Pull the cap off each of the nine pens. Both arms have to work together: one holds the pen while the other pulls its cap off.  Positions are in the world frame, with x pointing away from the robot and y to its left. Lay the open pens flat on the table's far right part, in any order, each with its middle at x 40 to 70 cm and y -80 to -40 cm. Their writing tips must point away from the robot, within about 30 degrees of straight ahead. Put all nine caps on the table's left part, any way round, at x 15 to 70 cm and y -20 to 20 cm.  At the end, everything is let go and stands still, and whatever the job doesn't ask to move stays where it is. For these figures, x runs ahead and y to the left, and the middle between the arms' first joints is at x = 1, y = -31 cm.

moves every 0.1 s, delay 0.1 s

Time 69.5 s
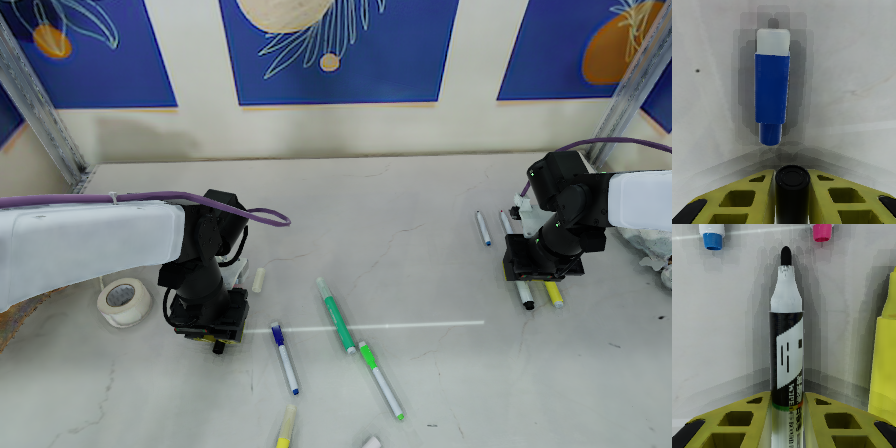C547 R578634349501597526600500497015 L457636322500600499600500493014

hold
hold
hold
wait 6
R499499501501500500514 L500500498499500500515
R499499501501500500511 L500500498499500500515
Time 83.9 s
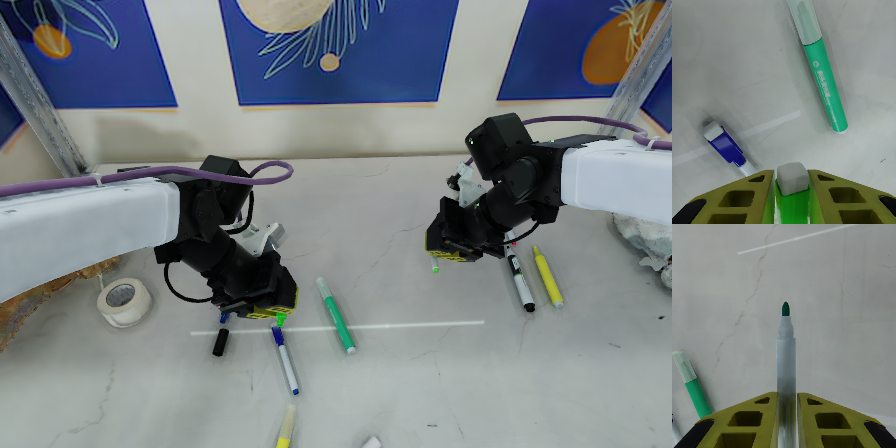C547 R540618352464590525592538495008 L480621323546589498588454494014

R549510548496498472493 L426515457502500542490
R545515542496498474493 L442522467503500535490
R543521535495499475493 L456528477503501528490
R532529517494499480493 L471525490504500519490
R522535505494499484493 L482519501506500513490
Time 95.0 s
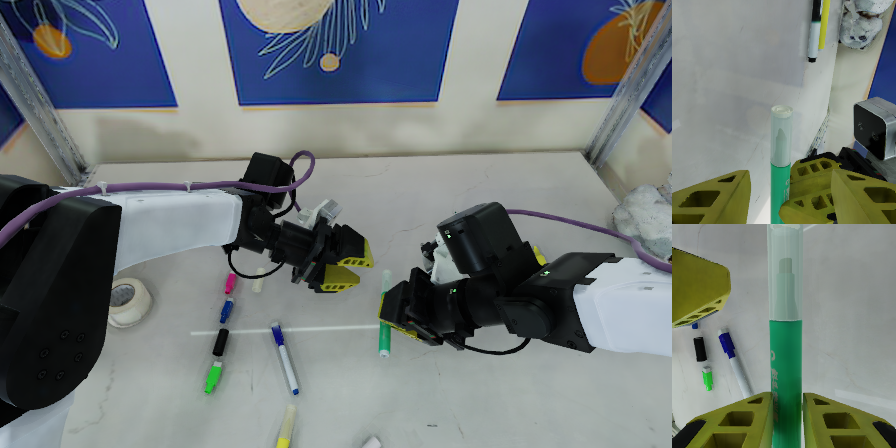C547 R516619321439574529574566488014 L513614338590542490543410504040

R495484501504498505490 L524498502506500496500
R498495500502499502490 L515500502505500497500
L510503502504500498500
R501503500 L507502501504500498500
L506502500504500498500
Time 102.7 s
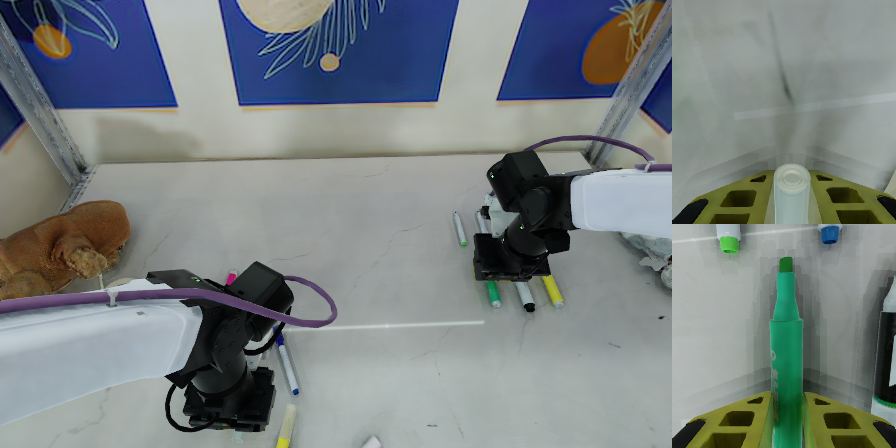C547 R565634348500596526600501497014 L470636292502600494600498493013

R503502495 L496500508505500503490
R503502495 L496500508505500503490
R503502495 L495500508505500503490
R502502496 L495500508505500503490
R502501497 L496500508505500503490
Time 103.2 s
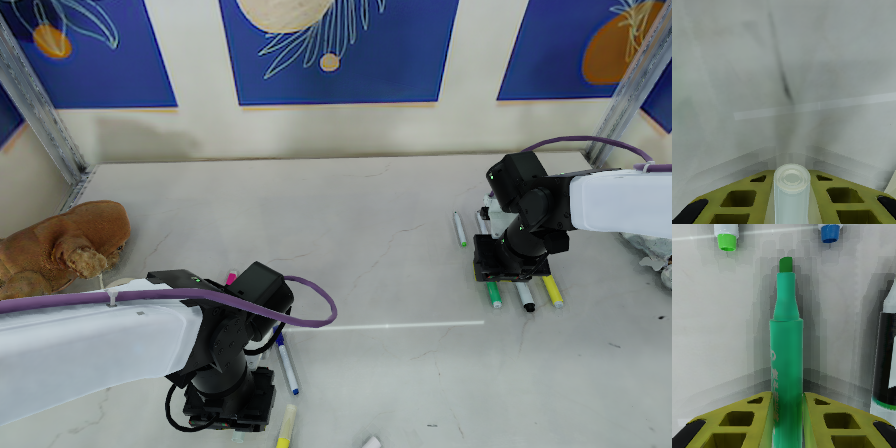C547 R565634348500597526600501498014 L470636292502600494600498493013

R502501497 L496500508505500503490
R502501497 L495500508505500503490
R502501497 L496500508505500503490
R501501497 L495500508505500503490
R501501497 L495500508505500503490
R501501498 L496500508505500503490
L496500508505500503490
L496500508505500503490
R498500501 L495500508505500503490
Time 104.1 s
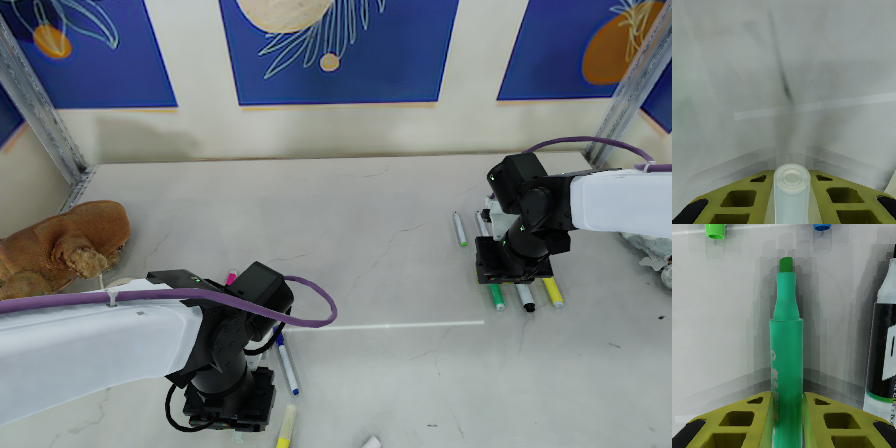C547 R566634347501597524600499498014 L470636292502600494600498493013

R498500501 L495500508505500503490
R498500502 L496500508505500503490
R498500502 L495500508505500503490
R498500501 L496500508505500503490
R499500502 L496500508505500503490
R499500501 L496500508505500503490
R498500501501501501514 L495500508505500503514
R499500502501501501512 L495500508505500503514
R499500501501500500510 L495500508505500503512
R499498501 L493501509505499504500
R499498501 L492501508505499504500
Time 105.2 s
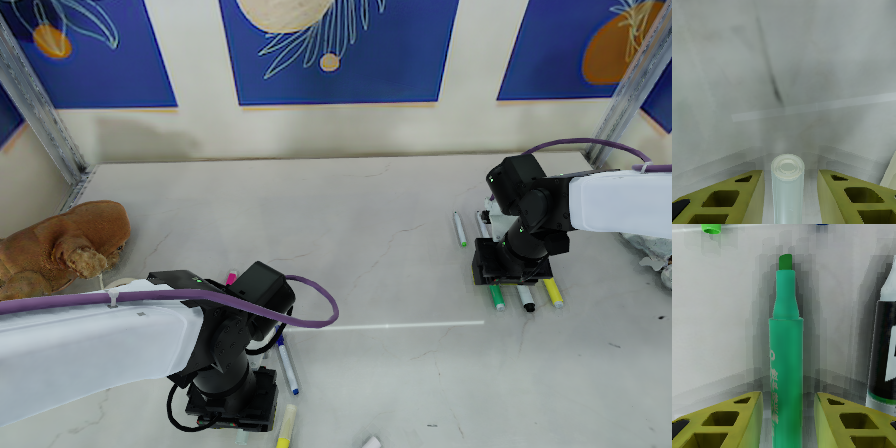C547 R566635347501597524600499498025 L471636292503600495600496492026

R499498500 L492501507505499505500
R499486500500501500500 L492489507505499505500
R499475500 L492477507505499504500
R491458494500505501500 L489459518504499499500
R482443489501508502500 L488440526503499493500
R467447472501512503500 L482440546502500481500
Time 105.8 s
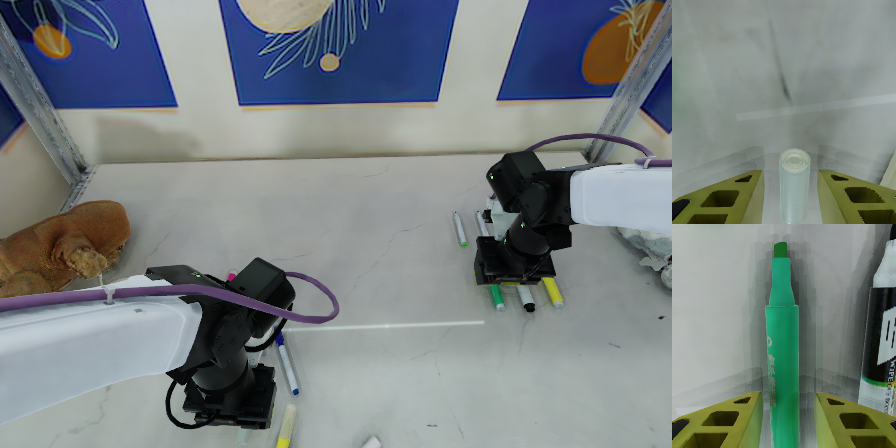C547 R567634346502598520600498497025 L470634292501600495600499492026

R452452457501515503500 L476450554500501472500
R445464446500517503500 L473465555497504466506
R447478439498520503500 L478474554495508463506
R453488437496523502500 L487478551496511462505
R455488439497524502500 L491474549498511461500
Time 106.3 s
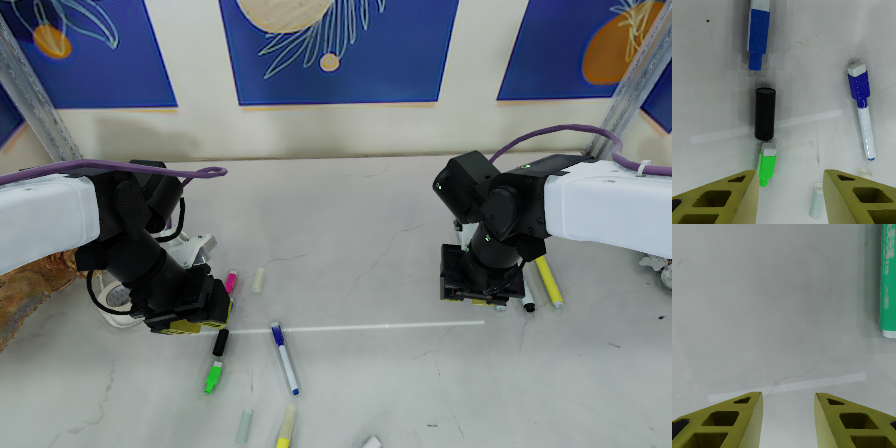C547 R545623328502599515599501484025 L456619321534594499594466502032

R455486441498525502500 L495472540499509464500
R454484441499525503500 L497471533499508467500
R454484441499525503504 L500473520498506472500
R455484441498525503500 L502474512498505476500
R454485442497525503500 L504477501497503483500
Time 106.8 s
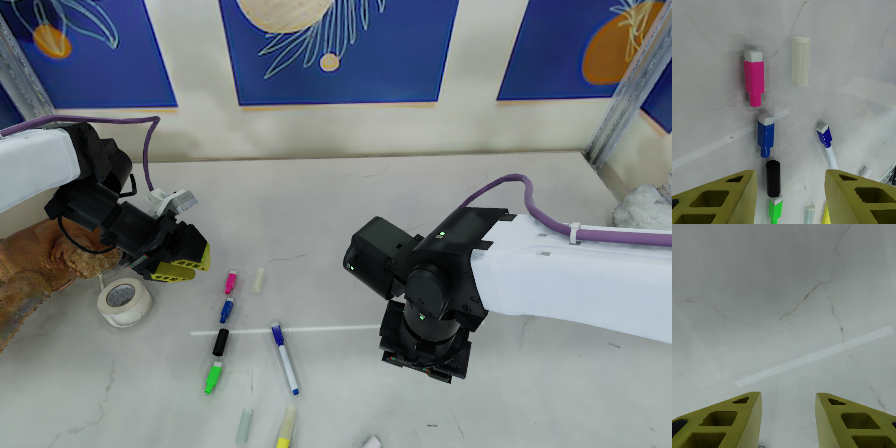C547 R524624303504600508593499464028 L449617340564576496576435496033

R451485444497525504500 L505479496498502488500
R450488446496525504500 L505482493498501492500
R453493446494524503500 L504484495499501493500
R462499452493522502500 L502486497499500494500
R469503459493520502500 L502486498499500495500
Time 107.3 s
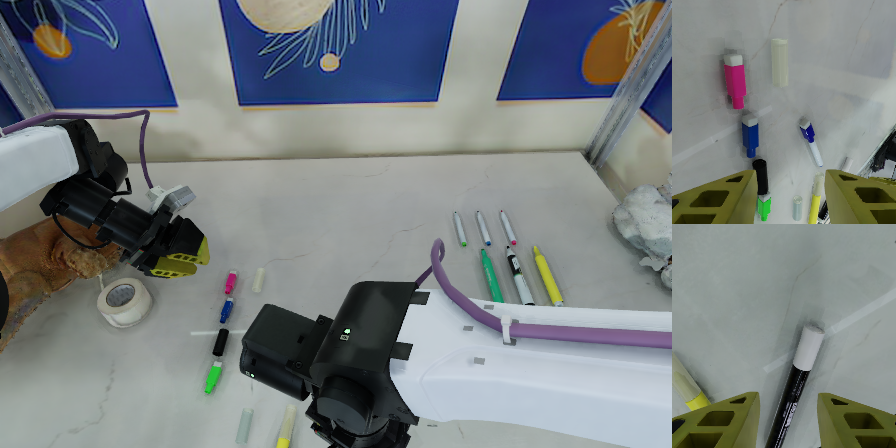C547 R504622282502600506583501445029 L450614340571570493570429495033

R482508473494516502500 L501489498499500496500
R490511484495513502500 L500493498
R494506492497509502500 L500498498
R494502494498506503500
R496501495498503502500
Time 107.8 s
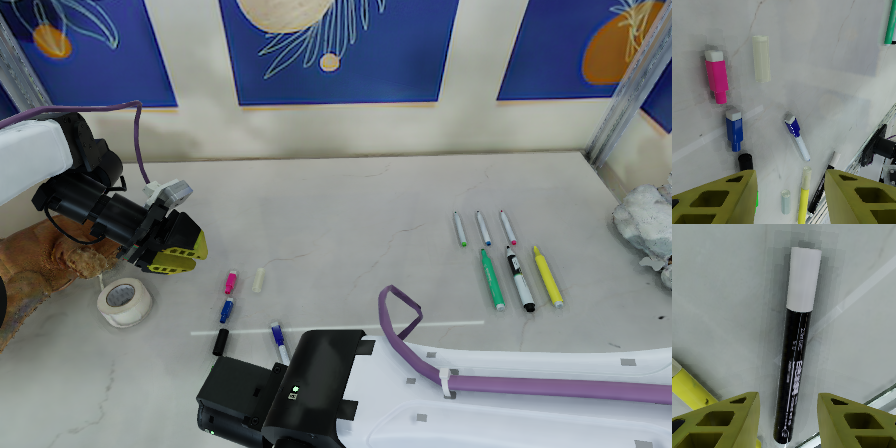C547 R498627274503600501574499433029 L451611340574567493567426496033

R497500494498502502500
R498500494498501502500
R498500494498501502500
R498499495
R498498496
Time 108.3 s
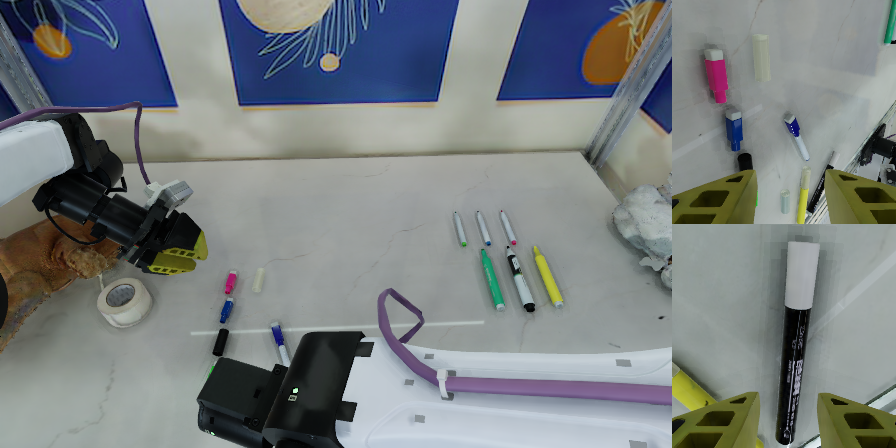C547 R498627274502600500572499431029 L451611340574567492567426496033

R498497497
R499497498
R500498499
R500498501
R500497501
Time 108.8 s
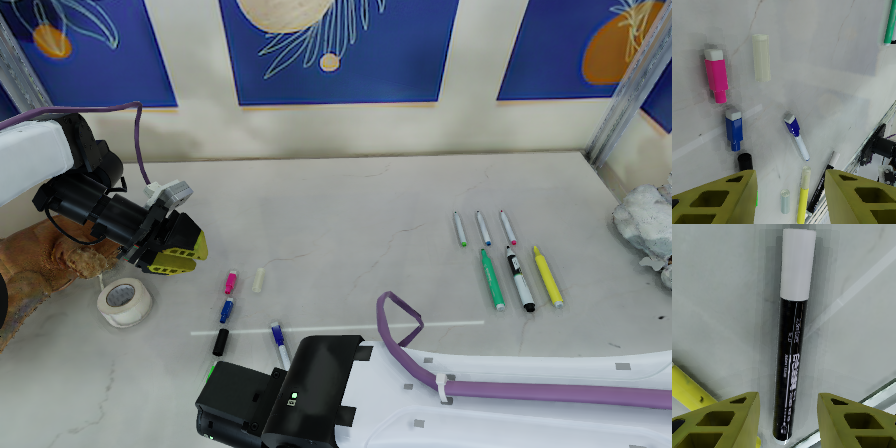C547 R498627273502600499572498431029 L451611340574567492567426496033

R499497501
R499497501
R500497501
R500497501
R500497501
R499497501
R498506501
R497515501
R498521500
R500525500
R500522500
R500520500
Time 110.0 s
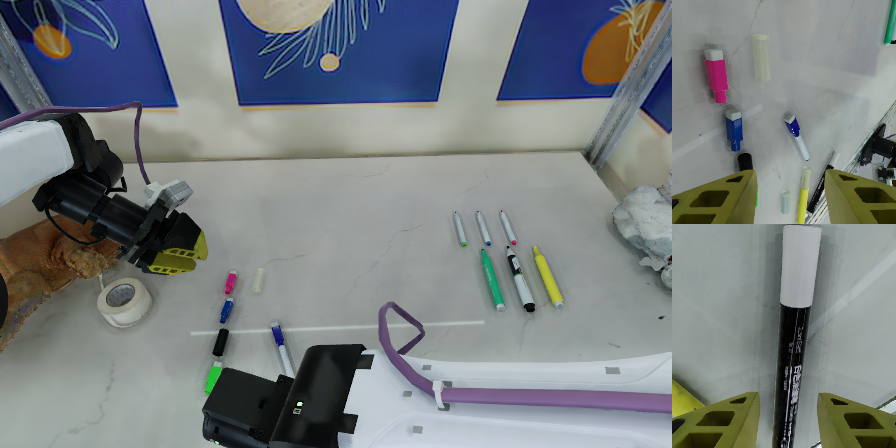C547 R498631273500600500572500431029 L451611340574567492567426496033

R500516500
R501515500
R502513499
R502513499499500497500
R503513499499500497500
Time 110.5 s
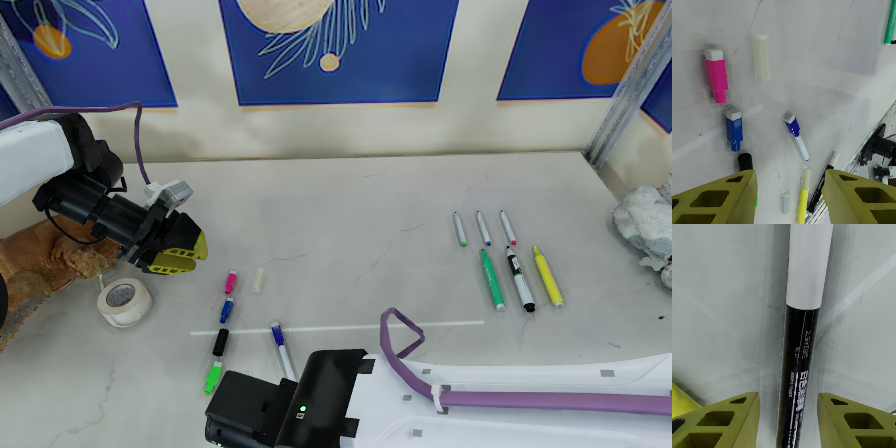C547 R497632273498600500572502431029 L451611340574567492567426496033

R503513499499500497500
R503512499499500497500
R503510499
R502505499
hold
hold
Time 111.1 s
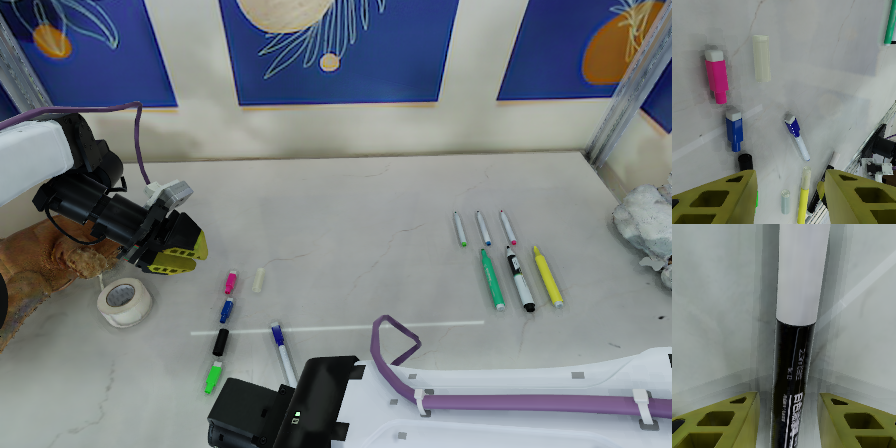C547 R498635273501600500572499431029 L451611340574567493567426496033

hold
R500499500500500500471
R500499500500500500471
R500498500500500500486
R500498500500500500487
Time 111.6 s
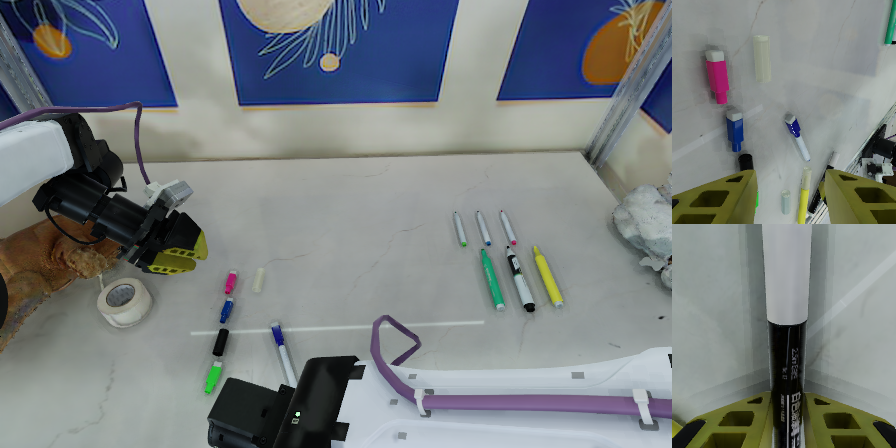C547 R498635273501600500572499431014 L451611340574567493567426496033

R500488500500500500487
R500478500
R503462510502496504490 L512498499500500498500
R506447520504493508490 L524497499499500495500
R512445537508486517490 L544494498499500491505
R517448552511481524490 L563491496498500487505
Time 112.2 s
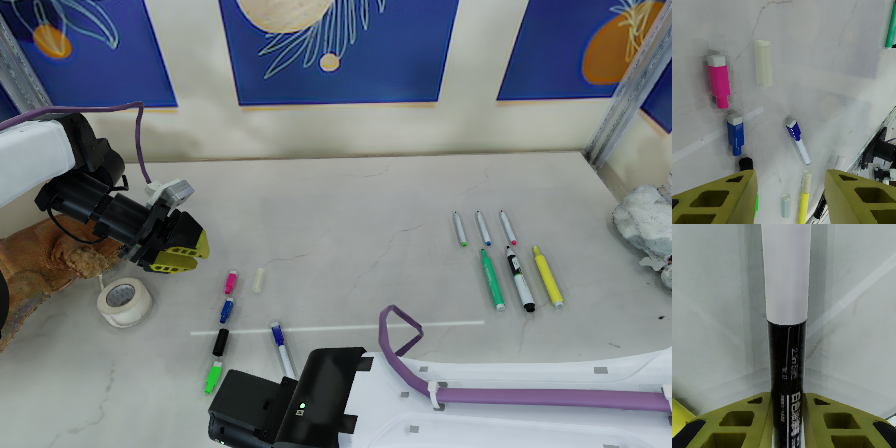C547 R498630275498600500575502434014 L452612341574567493567426496034

R522462559513477527490 L579487494498500483505
R515474560515473528490 L585479497500499481500
R507477559516470531490 L585472500502497479500
R501474560518468534490 L584465503504496478500
R498469559520468535490 L578466505504496479500
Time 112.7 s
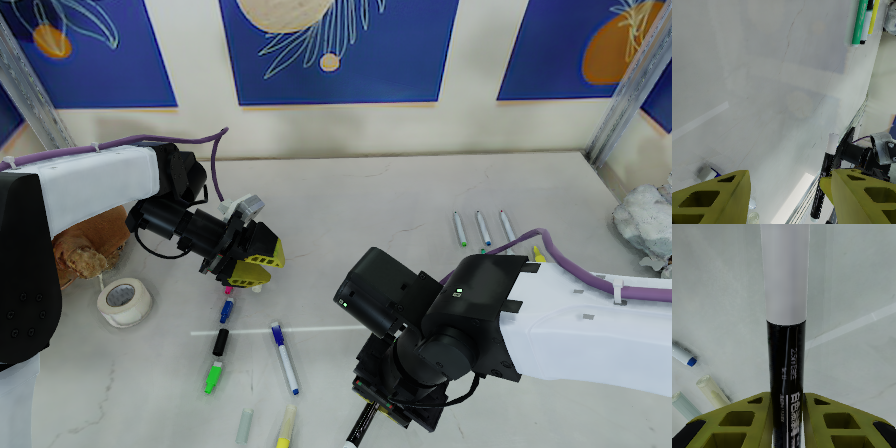C547 R512623296473596505582526449014 L482615338582555487556417501040

R496465557522468535490 L573470505505497480500
R493465548521470532490 L561477505505497484500
R492467542520473529490 L551481504505498488500
R491473532517477524490 L538480504506498490500
R490477527515481520490 L529480504507499492500
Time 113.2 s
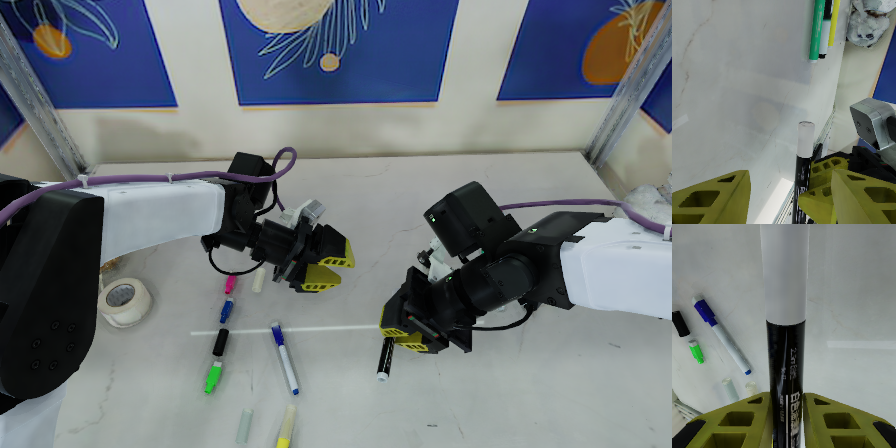C547 R517619315443582505578557475014 L506615338589544490545411505040

R488477521513486516490 L517482501505500493500
R487475518512490513490 L510482500505500494500
R487474517512493510490 L505484499505501495500
R488477516510495509490 L504485497505501496500
R489478517510496508490 L504486496505502496500
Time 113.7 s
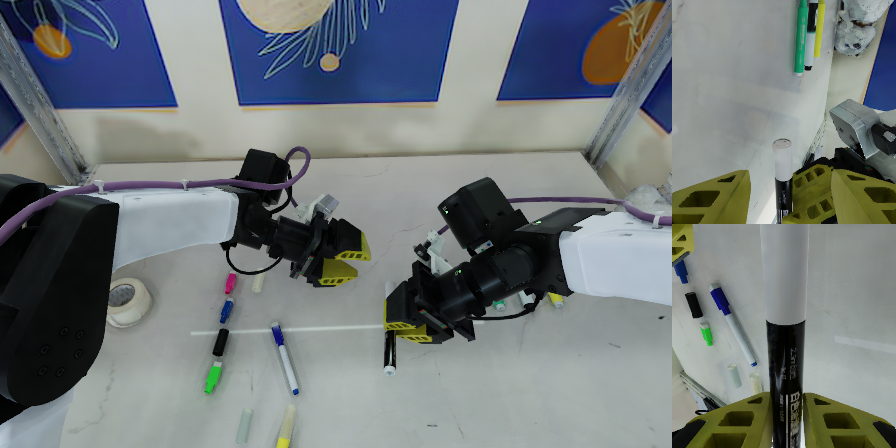C547 R517619316435576501575565485014 L511614340591541492542409504040

R490479517509497508490 L504486495505502496500
R492482515508498506490 L504485496504502497500
R495489510505499504490 L504484496504502497500
R498495504503499502490 L503486498503502497500
R499498501 L501491499502501498500
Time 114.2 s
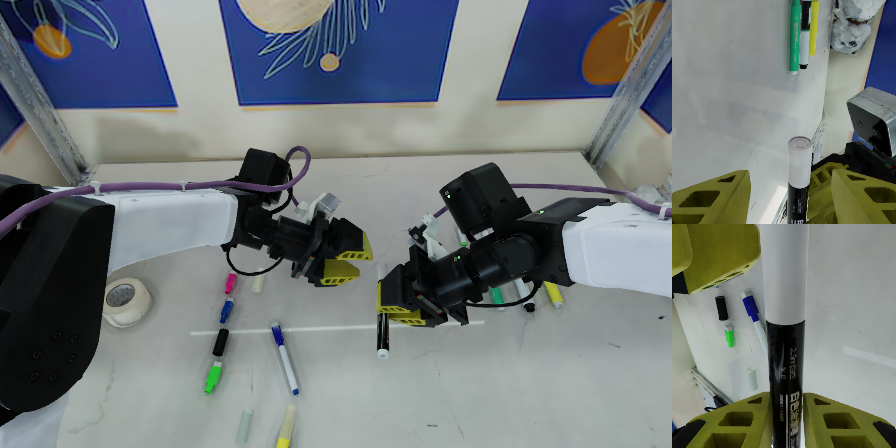C547 R515614320430571504571570492014 L512613340591540493541409502040

hold
L499503500
L499503500
L499503500
L499503500
L499503500
L499503500
L499503500
L499503500
L499503500
L507507499
L515511498
L520513498
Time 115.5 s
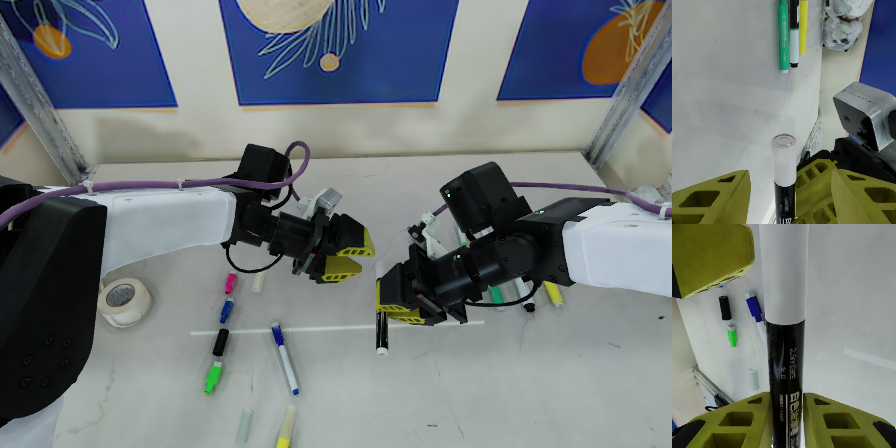C547 R514613321429570505570571494014 L513610339592538492538408500040

L522513499
L516514502
L510517505499497502500
L507517505499498502500
L506516505
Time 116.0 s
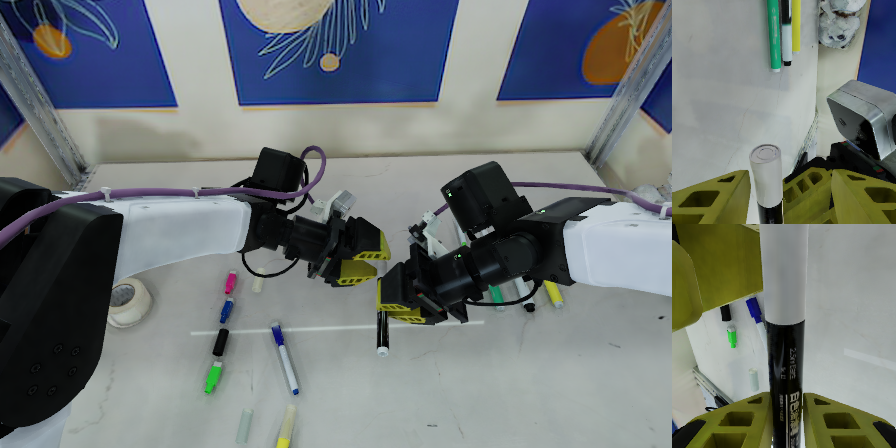C547 R515614321429570505570571493014 L518610338592537492537407499040

L505516504
L505515504
L505515504
L505515504
L504514504
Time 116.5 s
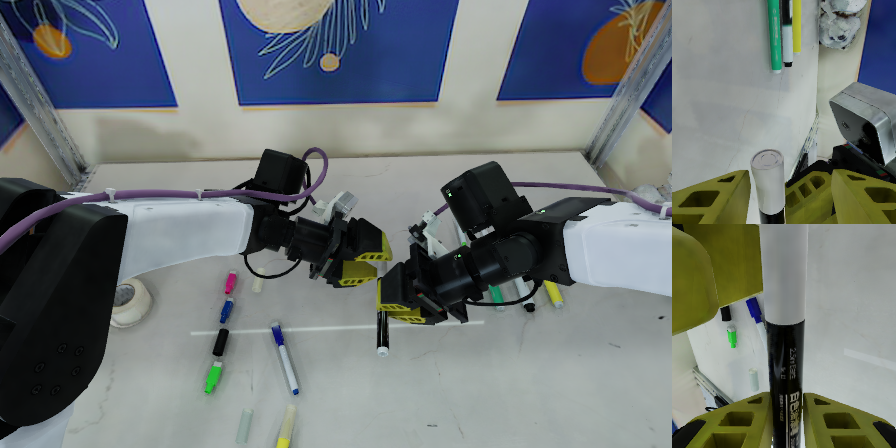C547 R515614321429570505570571493014 L519611338592537492537407499040

L501508504
L500502505
L500497504
L500497503
L500497503
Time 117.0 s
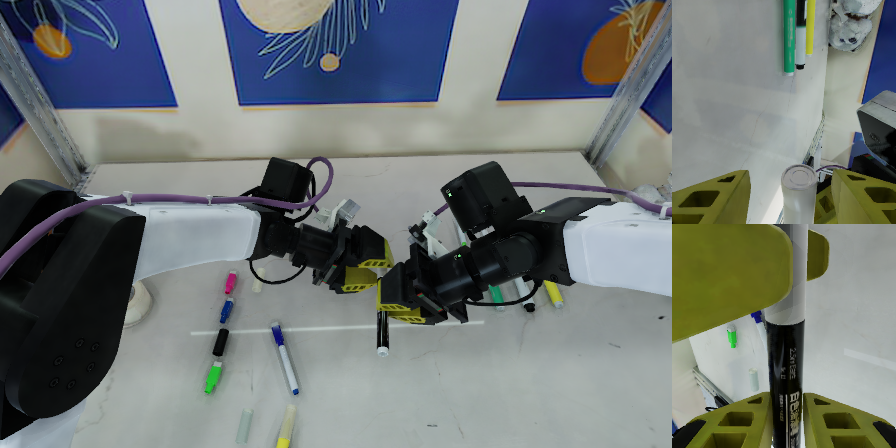C547 R515613321429570505570571493014 L519615338592539492539408500040

L500497502
L500497502
L499498501
hold
hold
